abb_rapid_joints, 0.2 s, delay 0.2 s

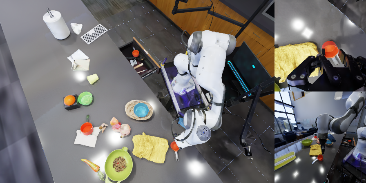R joints 40 1 25 -132 -6 134 15, 232 462 117, 5 -3 -100, -80 60 -6, 36. Camera 537 491 1119, -11 -42 -90, -97 26 0
MoveAbsJ [39.9,1.2,24.6,-131.6,-5.7,134.0,14.7], vmax, fine, tool0;
g_MoveTo 35.8;

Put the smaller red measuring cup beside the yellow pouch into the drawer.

MoveAbsJ [42.1,8.0,26.2,-124.5,-10.4,132.2,16.4], vmax, fine, tool0;
